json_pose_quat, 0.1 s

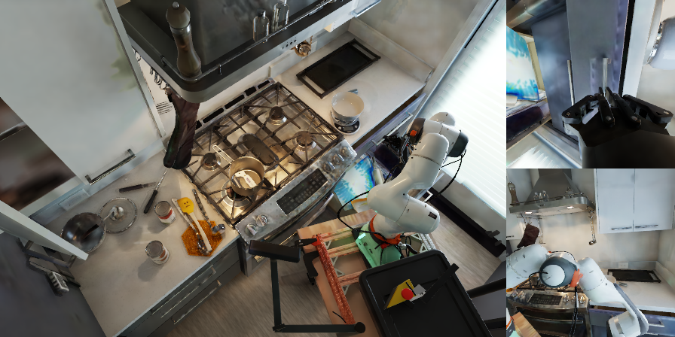R 545 -363 -73, 79 41 -46, 41 20 89, 12. Camera -319 645 1517, 48 -12 -87, -25 -97 0
{"arm": {"position": [0.545, -0.363, -0.073], "rotation": [0.264, 0.449, 0.726, 0.448], "gripper": 0.012}}

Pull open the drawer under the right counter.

{"arm": {"position": [0.439, -0.424, -0.075], "rotation": [0.267, 0.461, 0.732, 0.424], "gripper": 0.000}}
